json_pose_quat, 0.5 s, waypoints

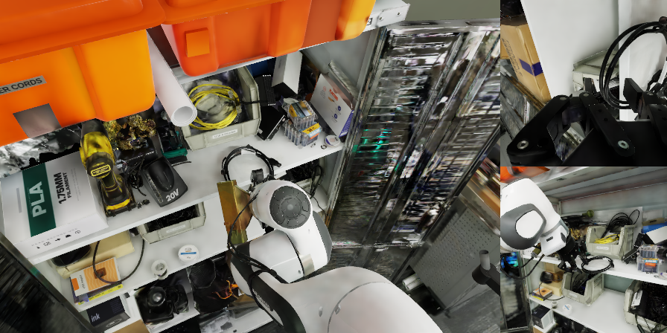R 604 -13 341, 61 -10 -79, 78 -11 62, 40. Camera 95 214 1150, 58 -24 -78, -37 -93 1
{"arm": {"position": [0.604, -0.013, 0.341], "rotation": [0.251, 0.714, 0.618, 0.209], "gripper": 0.040}}

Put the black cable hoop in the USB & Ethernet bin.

{"arm": {"position": [0.626, -0.015, 0.319], "rotation": [0.247, 0.716, 0.617, 0.213]}}
